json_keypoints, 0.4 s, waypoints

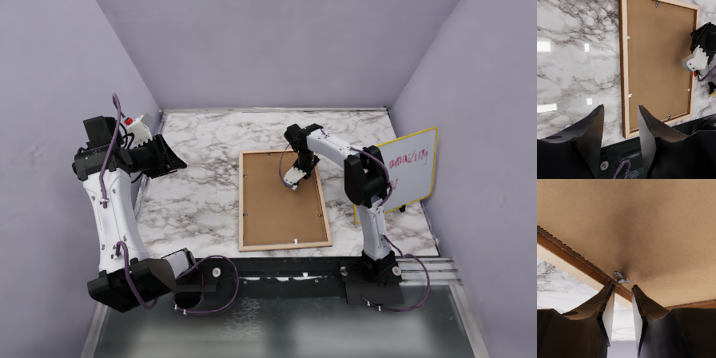R 403 -136 34, 1 -13 -99, 58 81 -10, 20. L 263 305 279, 64 -37 -67, 3 -86 51, 35. Camera -112 42 853, 49 -1 -87, -1 -100 0
{"right": {"points": [402.0, -120.3, 152.6, 391.5, -152.3, 35.7, 414.6, -120.0, 31.6]}, "left": {"points": [186.5, 350.0, 359.8, 264.1, 281.5, 293.2, 262.3, 328.7, 265.2]}}

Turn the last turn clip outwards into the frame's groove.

{"right": {"points": [401.2, -120.6, 138.8, 389.8, -153.2, 22.1, 413.1, -120.6, 17.7]}, "left": {"points": [186.4, 350.0, 359.2, 264.0, 281.5, 292.5, 262.1, 328.6, 264.5]}}
